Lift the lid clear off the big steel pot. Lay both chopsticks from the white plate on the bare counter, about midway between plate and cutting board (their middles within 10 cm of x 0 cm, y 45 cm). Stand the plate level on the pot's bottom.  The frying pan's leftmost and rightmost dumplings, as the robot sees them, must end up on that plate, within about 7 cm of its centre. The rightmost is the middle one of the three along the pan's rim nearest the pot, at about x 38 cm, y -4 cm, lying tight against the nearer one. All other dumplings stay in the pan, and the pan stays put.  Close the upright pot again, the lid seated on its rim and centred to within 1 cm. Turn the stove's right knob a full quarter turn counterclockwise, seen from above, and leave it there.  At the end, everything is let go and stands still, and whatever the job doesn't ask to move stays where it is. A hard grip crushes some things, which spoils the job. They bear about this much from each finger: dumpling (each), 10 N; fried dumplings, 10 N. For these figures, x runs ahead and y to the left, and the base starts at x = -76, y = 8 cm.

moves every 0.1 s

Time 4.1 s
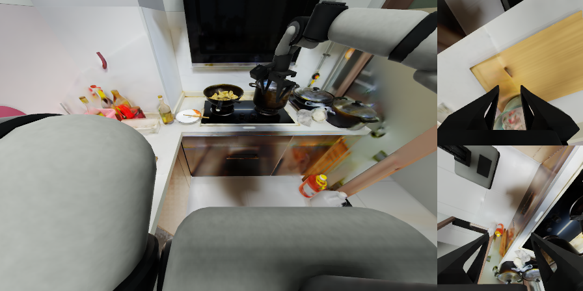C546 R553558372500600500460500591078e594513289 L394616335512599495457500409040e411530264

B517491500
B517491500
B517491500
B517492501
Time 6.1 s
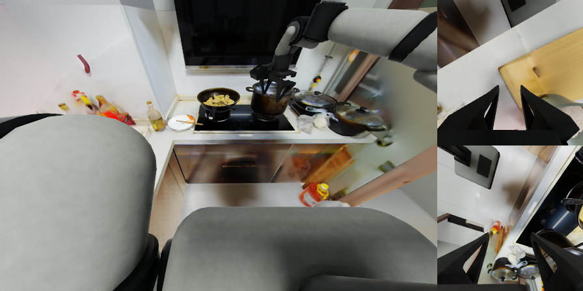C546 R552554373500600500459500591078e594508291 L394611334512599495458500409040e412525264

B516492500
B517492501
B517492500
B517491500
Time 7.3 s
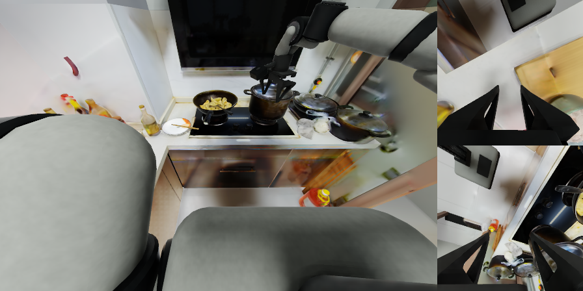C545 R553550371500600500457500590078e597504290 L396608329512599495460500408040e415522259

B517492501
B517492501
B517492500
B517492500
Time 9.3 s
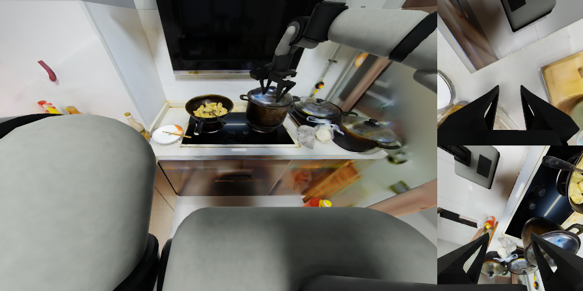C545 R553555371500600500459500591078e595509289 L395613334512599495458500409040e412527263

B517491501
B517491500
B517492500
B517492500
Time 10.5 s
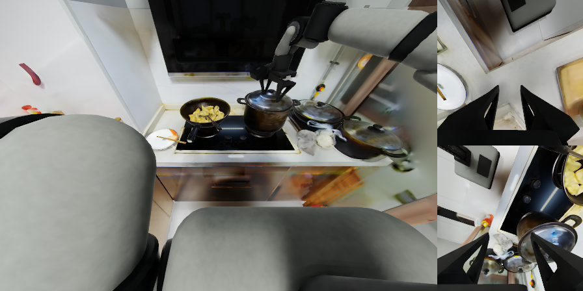C545 R552556371500600500459500591078e594510289 L393613333512599495458500409040e411527262

B517492500
B517491500
B517491500
B517491500
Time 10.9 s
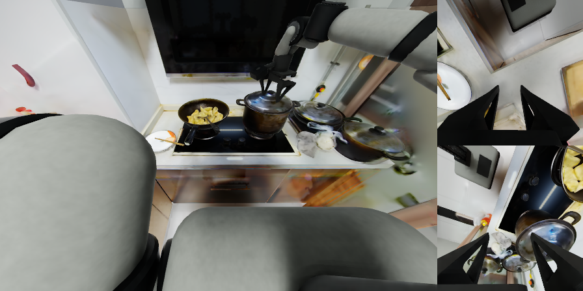C545 R552556372500600500459500591078e594510289 L394613333512599495458500409040e411527263

B517492501
B517492501
B517492500
B517492500
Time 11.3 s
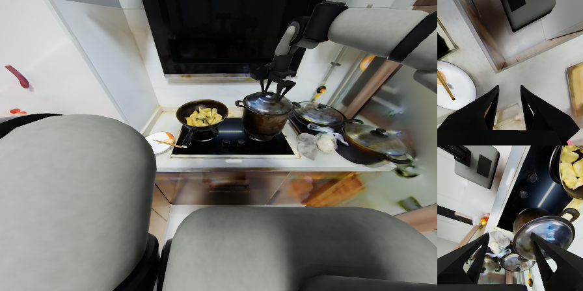C545 R554550374500600500459500591078e596504291 L396608336512599495458500409040e413522265

B517491500
B517491500
B517491500
B517492500
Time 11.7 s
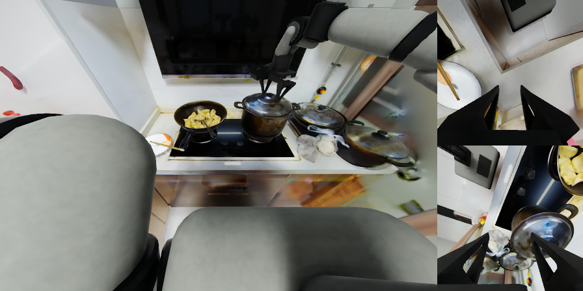C545 R557554370500600500460500592078e597508287 L398611333512599495457500410040e415525263

B517492501
B517492501
B517492500
B517491500
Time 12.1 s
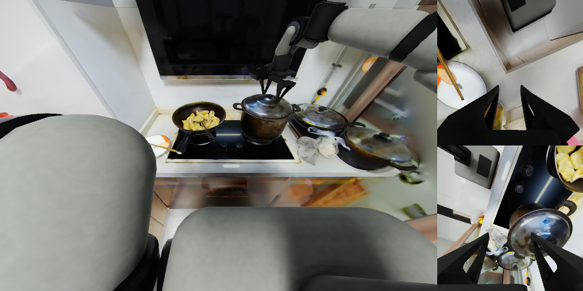C545 R551554372500600500459500591078e592508289 L392612334512599495458500409040e409526264

B517491500
B517491500
B517492500
B517492501
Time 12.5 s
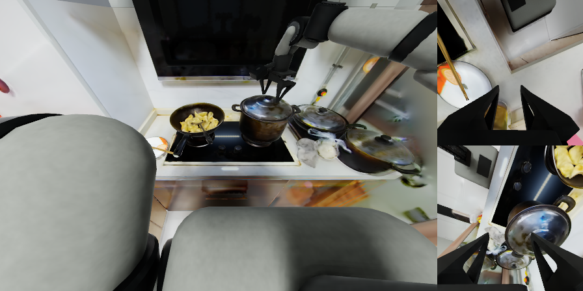C546 R554554371500600500460500591078e595508288 L395612333512599495457500409040e412526263

B516492501
B516492500
B516492500
B517492500
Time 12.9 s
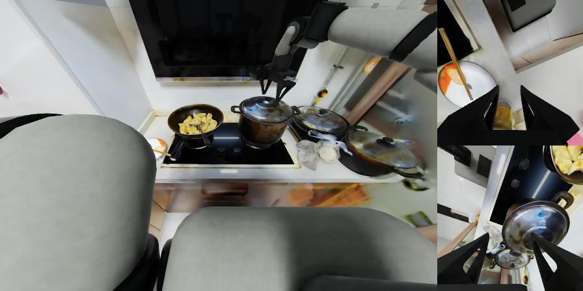C546 R553553368500600500458500591078e595507286 L395611328512599495459500409040e413525258

B517491500
B517491500
B517491501
B517492500
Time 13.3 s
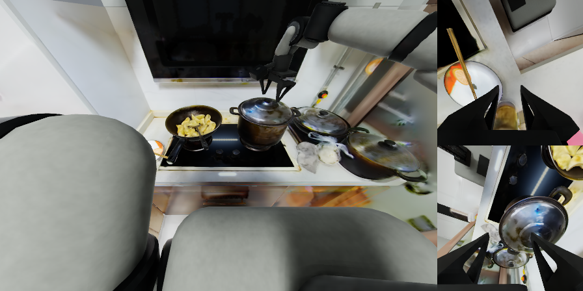C545 R552554372500600500459500591078e594508290 L394611334512599495458500409040e411525264

B517492500
B517492501
B517492500
B517491500
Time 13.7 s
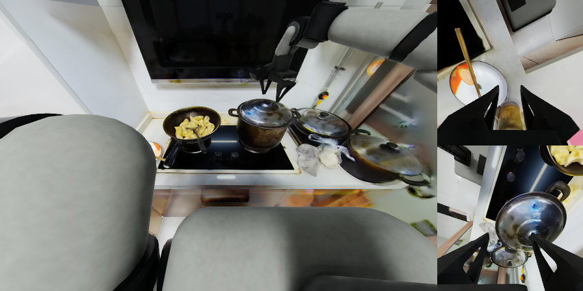C545 R549557376500600500458500591078e591511294 L391615337512599495459500409040e409529266

B517491500
B517491500
B517492501
B517492501
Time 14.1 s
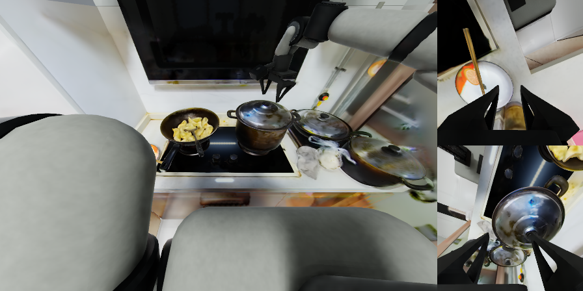C545 R551555367500600500459500591078e592510284 L392613329512599495458500409040e409527259

B517492500
B517492500
B517491500
B517491500
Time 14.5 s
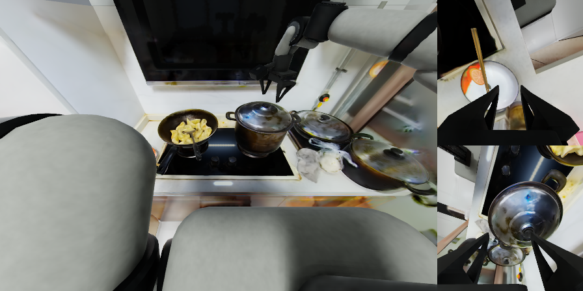C546 R549555373500600500460500591078e590509290 L390613336512599495457500409040e407527265

B517491501
B517492501
B517492500
B517492500
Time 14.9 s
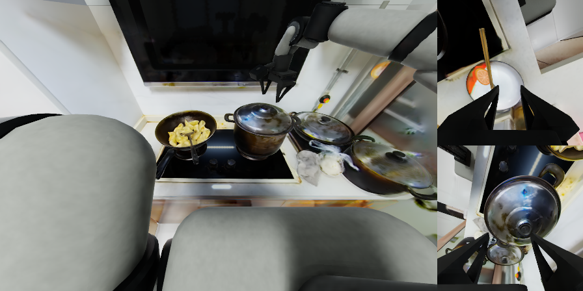C546 R552556371500600500459500591078e593510289 L393614334512599495458500409040e411528263

B517492500
B517491500
B517491501
B512493501
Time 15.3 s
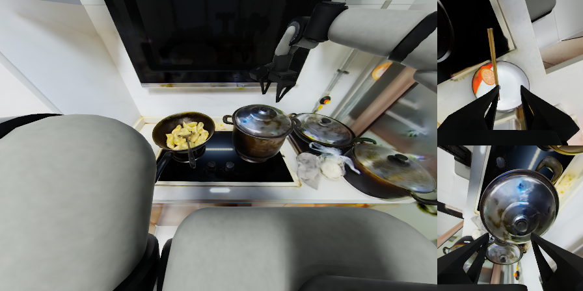C545 R551554373500600500458500591078e593509290 L393612333512599495459500409040e411526262

B508496500
hold
hold
hold
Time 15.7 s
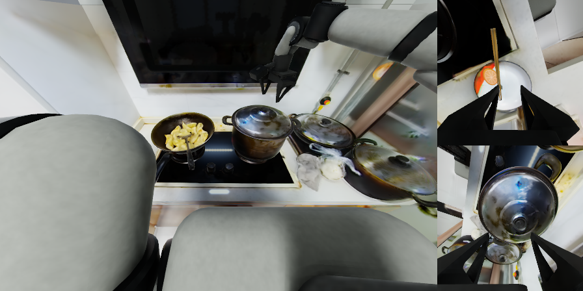C545 R552554371500600500459500591078e593509289 L393612333512599495458500409040e410527263

hold
R500506504 L501507504
R501512508 L503514508
R501524517 L507528515
R501533522500499500500e484507514 L509538520
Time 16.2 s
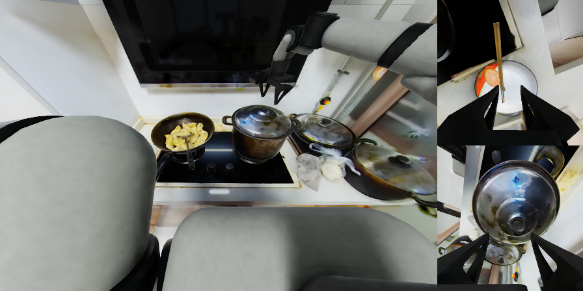C545 R553561375500600500460500591078e591511291 L394619338511599495457500410040e411532267

R499533518e484504512 L511539517
R497526511 L510536512500499499500
R495516507 L506528507
R498518504 L503523503
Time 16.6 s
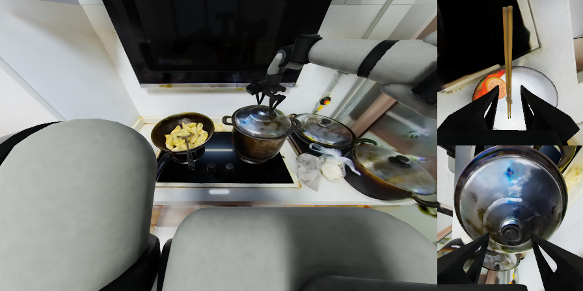C545 R552570379500600500459500591078e588513294 L397630342511599494458499409040e412541272

R500516502 L502518501
R500515501e494497501 L502515500
R499509501500500499460e494495500 L501508501501499500461
R498499502501499500460 L499502501501499500461
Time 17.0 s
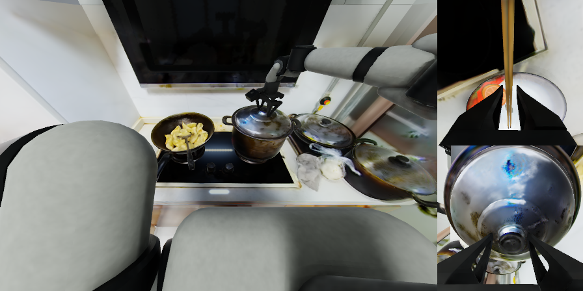C545 R553576379501600499459501591053e586513295 L398636342511599494458499409017e413544273

R498497501501499500460 L498500502501500500476
R500499501501500500460 L499500501501500500491
R500499501500500500460 L500500501500500500491
R499498501500500500460 L500500501500499499491
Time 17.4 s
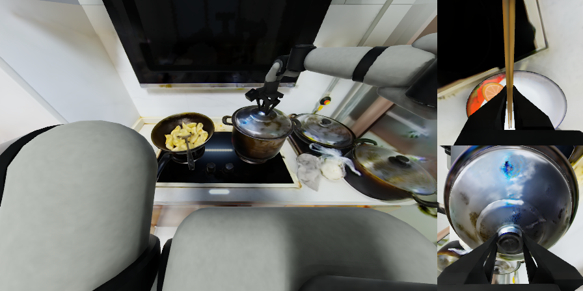C545 R553576379500600499459501591043e586513295 L397636342511599495458500409010e413545274

R500499501500500500460
hold
hold
R500490500 L499492498
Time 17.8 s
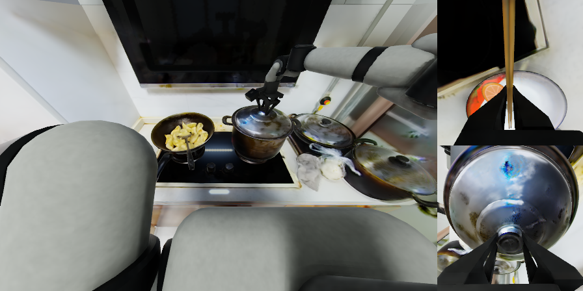C545 R553576379500600500459501591043e586513295 L398636342512599495459500409010e413544273

R500481500 L497485496
R500465500 L492473492
R500453500 L488462492
R498460500e490478494 L489466495
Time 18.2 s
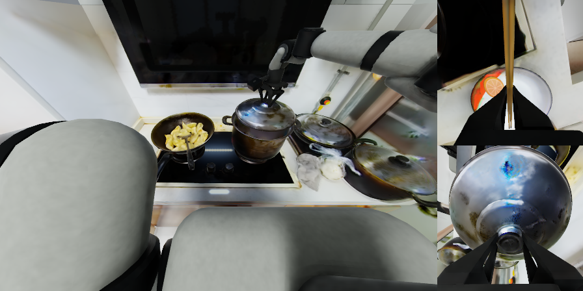C545 R553564380500600500459500591043e585510294 L396627340513599495459501409010e412538270

R498474498e489481495 L491477496
R498488498 L497491496
R499495498 L500496497
R500499498 L500497499
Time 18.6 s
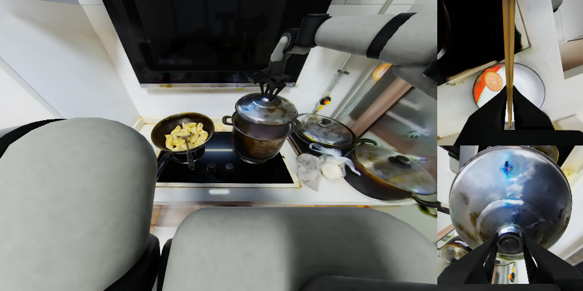C545 R553560380500600501459500591043e583506293 L395623339513599495459501409010e411535269

R500498498 L499497499
R500498498 L499497499
R500498498 L499497500
R500498498 L499498500
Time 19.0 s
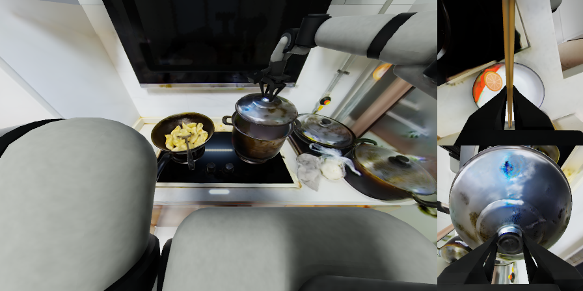C545 R553560380500600500459500591043e583506293 L394623339512599495459500409010e411535269

R500499498
hold
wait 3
R505495495 L495500493500504502491
R511490490 L489500486500507503491
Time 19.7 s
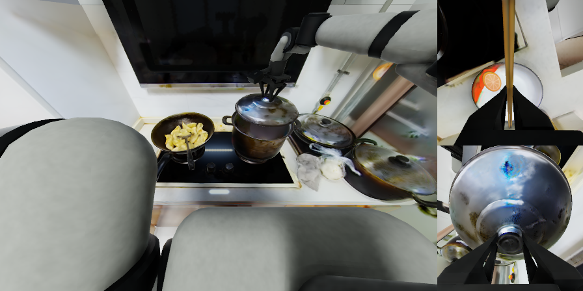C545 R553559378500600499458501591043e584504291 L393622337510599494455499411010e411534268

R527482478 L475501470499512505491
R542476470 L465502457498517507491
R554481464502503499490e527478454 L458505446497520509491
R559491461501504499490e526482451 L457503446497521509491
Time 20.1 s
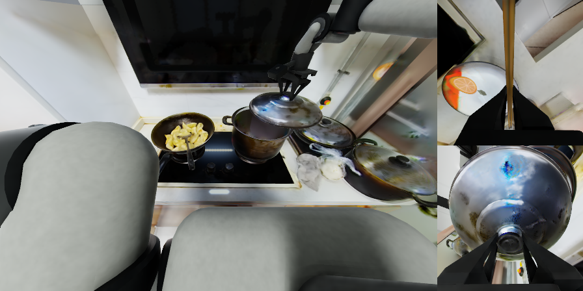C545 R566553367501600498458502591043e592499280 L381623323499600490437492423010e409531264

R556494463503504501490 L458502445496521508491
R554493466504504502490 L459503444496522508491
R554494465504503502490 L459506445497520508491
R555496464504504501490 L459508448497517508491
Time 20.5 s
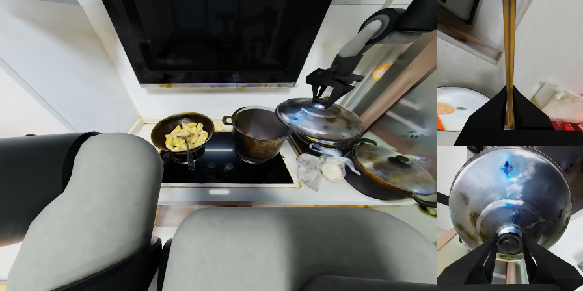C545 R588552350502600497461503592043e601496261 L365624303484598491417482447010e408525257

R554497464504504501490 L467518456496511506491
R554497464503503501490 L476525466497507504491
R547497470503503501490 L487531479500503501491
R540498473502503501490 L491533482
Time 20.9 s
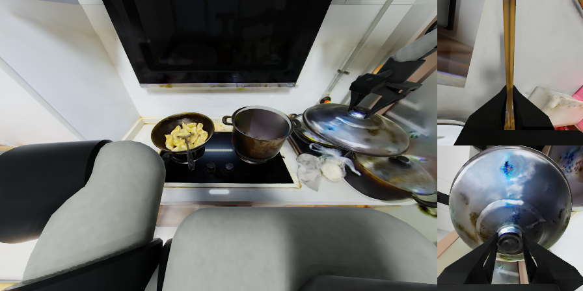C545 R610551333501600499465501594043e606497245 L353633289475596490413473458010e408527256

R528499482 L496527489
R520500488 L499522492
R510500494 L500512498501501498517
R504501498 L500505500501501499517
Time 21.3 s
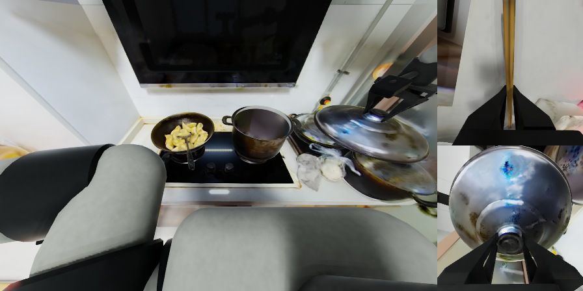C545 R616551329500600500466500594043e607498240 L352640285476596489413474458011e407532257

R502501499 L501502501501500499514
R502501499 L501502501
R502501499 L501502501
R502501499 L501502501
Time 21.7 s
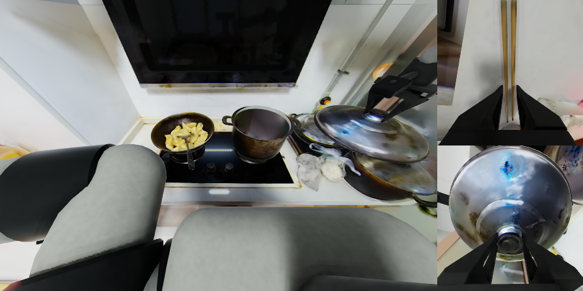C545 R616551329500600500466500594043e607498240 L352640286476597490413474458025e407532257

R502501499 L501502500
hold
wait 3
L500491500
L500483499
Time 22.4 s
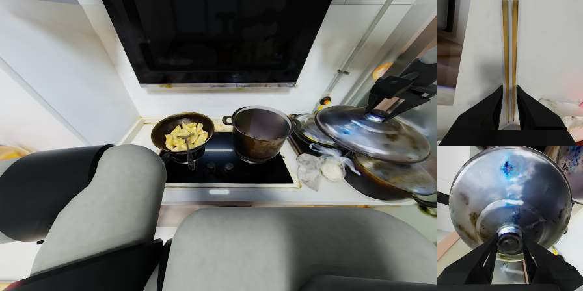C545 R617551329500600500466500594043e607498240 L352640286477597490413475458025e407532257

L502469503502498499500
L504459507504495497500
L511467517510487492500
L518481523515480487500
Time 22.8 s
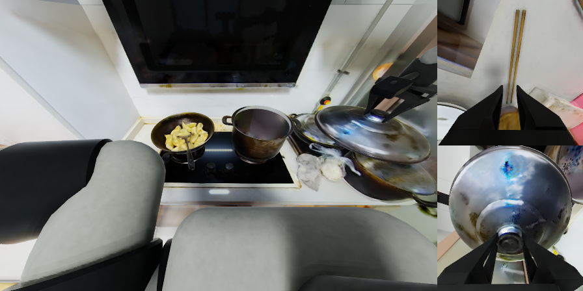C545 R617551329500600500466500594043e607498240 L356627291486599498418487445025e408523255

L524495526517475483500
L527502528518473482500
L529504532520473481500
L526503533520473482500
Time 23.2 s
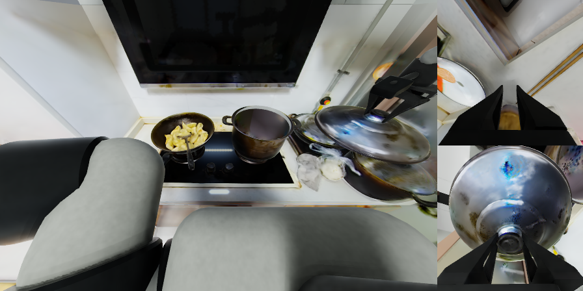C545 R617551329500600500466500594043e607498240 L367628302509597524447525419025e408525255

L524502533520473482500
L524501533520473482500
L521502527517477485500
L521501523515481487500
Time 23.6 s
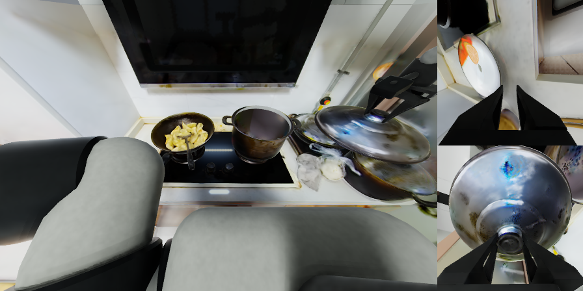C545 R617551329500600500466500594043e607498240 L375629313517584552487555417025e408527254

L515500518511487491506
L510499512506493495506
L504498506503497498500
L503498503
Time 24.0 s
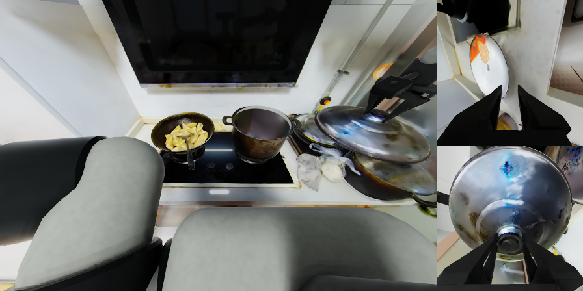C545 R617551329500600500466500594043e607498240 L378629316516578560498561421030e408528254

L502499502
L502499501
L502499501
L502499501
L501499502
L501499502
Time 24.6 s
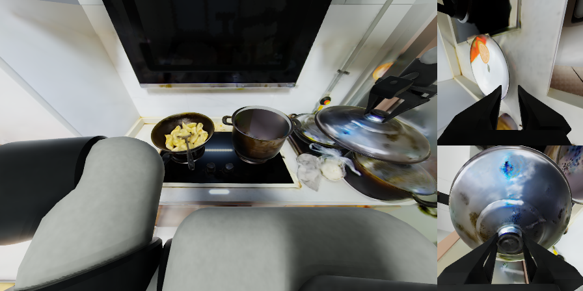C545 R617551329500600500466500594043e607498240 L379629317517578561499562421030e408528254

hold
hold
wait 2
L502505504499500499500
L503511509
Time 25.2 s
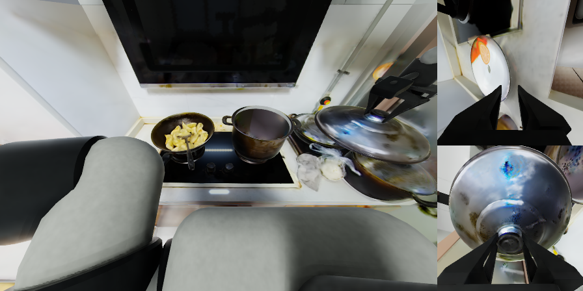C545 R617551329500600500466500594043e607498240 L380630318517577561500562422030e408528254

L504516511
L502515511499499500500
L501516506
L500516505
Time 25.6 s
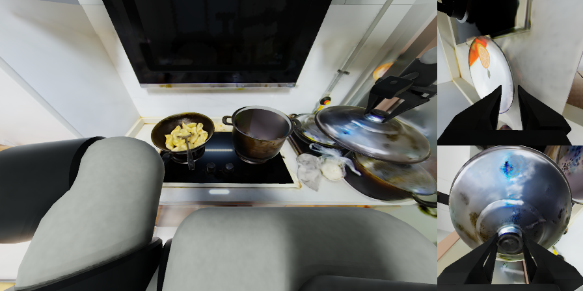C545 R617551329500600500466500594043e607498240 L382635324518577562501563422030e408533256

L499514504
L500512503
L499509499498500501470
L497505497498500501470
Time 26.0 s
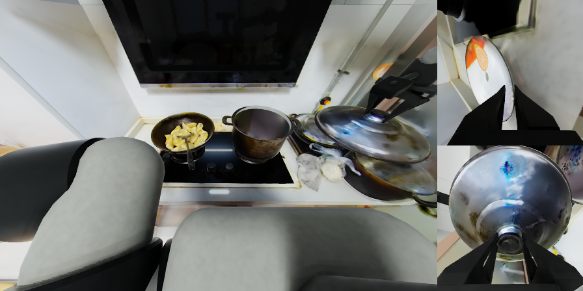C545 R617551329500600500466500594043e607498240 L383638326518576562501563422012e408537258

L496503496498500501484
L496503495497500501493
L497503495497500501493
L497503495497501501493
